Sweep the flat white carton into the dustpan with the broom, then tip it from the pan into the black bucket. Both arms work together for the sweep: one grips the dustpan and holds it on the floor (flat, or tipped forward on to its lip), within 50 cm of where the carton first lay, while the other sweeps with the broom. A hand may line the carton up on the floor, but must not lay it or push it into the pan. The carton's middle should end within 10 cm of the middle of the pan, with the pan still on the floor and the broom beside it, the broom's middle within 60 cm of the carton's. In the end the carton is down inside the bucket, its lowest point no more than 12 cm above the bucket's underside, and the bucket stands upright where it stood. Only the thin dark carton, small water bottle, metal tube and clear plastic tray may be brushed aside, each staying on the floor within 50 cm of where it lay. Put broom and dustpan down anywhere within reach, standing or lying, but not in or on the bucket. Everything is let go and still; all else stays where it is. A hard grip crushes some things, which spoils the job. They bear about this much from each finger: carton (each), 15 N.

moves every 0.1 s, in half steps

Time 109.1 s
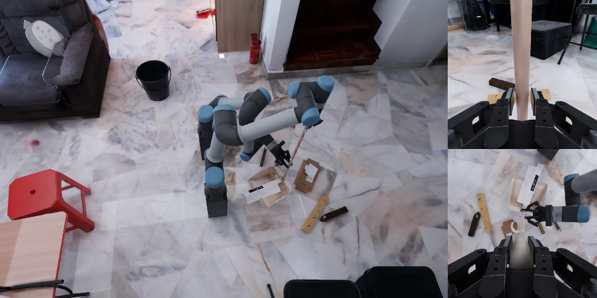C558 R612786470496600496433500574022 L613898471565537434428501430020

L499500502500500500476
L499500502500500500484
L500500500500500500484
L500500500500500500484
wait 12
R503498499500500500538
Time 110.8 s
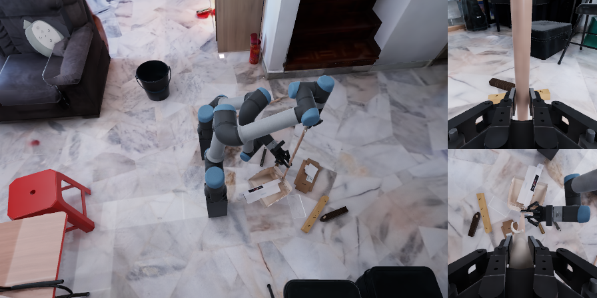C558 R612786470496600496433500574022 L613898471565537434428501430017

R503496499500500500538
R502484501500500500538
R502472501500500500538
R502462501500500500529
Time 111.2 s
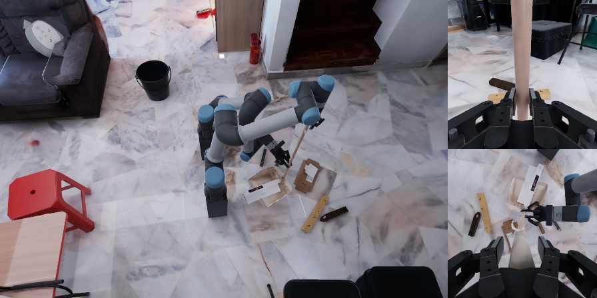C558 R612785470496600496433500574046 L613899471565537434428501430017

R502456501502500501514
R501454503
R501452503
R501458503
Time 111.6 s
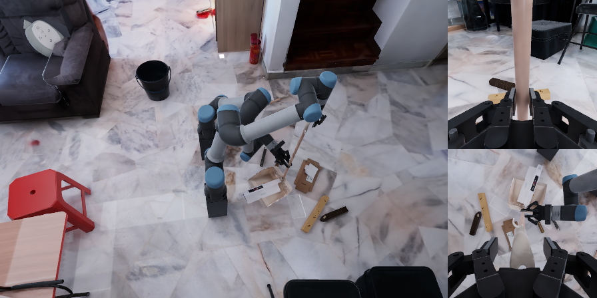C558 R612779470496600496433500574060 L613899471565537434428501430017

R501456503
R501456503
R501454503
R501454503
